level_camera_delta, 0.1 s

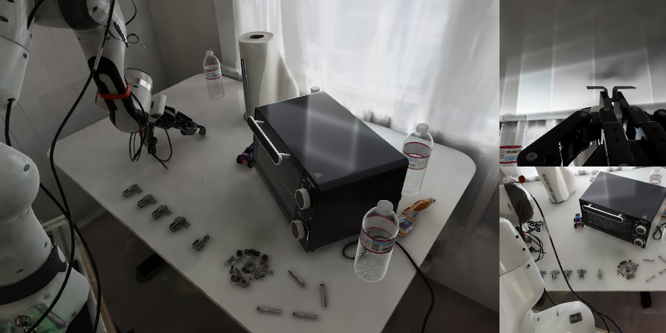R -221 619 998, 73 61 29, -37 1 93, 10. Camera 647, -5 62 78, 100 9 0

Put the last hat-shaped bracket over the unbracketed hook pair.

R497504502501499501490
